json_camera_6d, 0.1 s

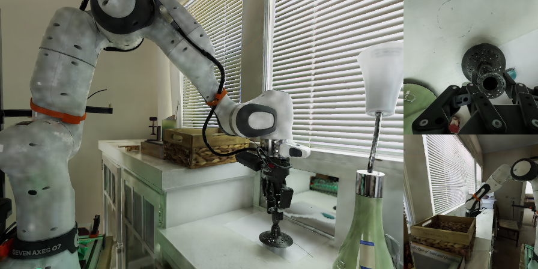R 211 227 671, 1 100 8, -20 -8 98, 43. Camera 380, 2 -100 -7
{"arm": {"position": [0.211, 0.227, 0.671], "rotation": [-0.980, 0.028, -0.196, -0.197, -0.076, 0.977], "gripper": 0.043}}

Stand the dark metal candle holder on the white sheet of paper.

{"arm": {"position": [0.227, 0.246, 0.670], "rotation": [-0.980, -0.010, -0.198, -0.197, -0.066, 0.978], "gripper": 0.003}}
